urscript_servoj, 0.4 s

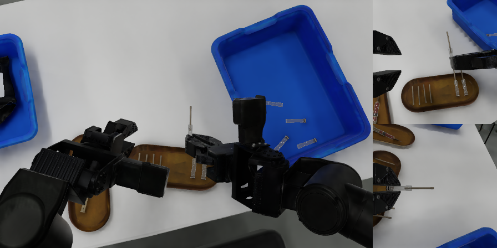R joints -10 -32 49 -94 -81 16 -31, 390 -54 95, 50 36 -79, -4 -90 -43, 8. L joints -33 38 -67 -102 -37 25 -52, 421 65 154, 30 -30 -91, -80 43 -41, 26. Camera 255 -4 1021, 18 -5 -98, -25 -97 0
servoj([-0.1769, -0.5666, 0.8516, -1.6422, -1.4130, 0.2867, -0.5409]) # right
rq_move(235) # right
servoj([-0.5677, 0.6610, -1.1618, -1.7754, -0.6509, 0.4332, -0.9124]) # left
rq_move(192) # left

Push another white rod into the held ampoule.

servoj([-0.2665, -0.2759, 0.8324, -1.3886, -1.6301, 0.4076, -1.0221]) # right
rq_move(255) # right
servoj([-0.3675, 0.5260, -0.9084, -1.9000, -0.6200, 1.2124, -1.1172]) # left
rq_move(188) # left
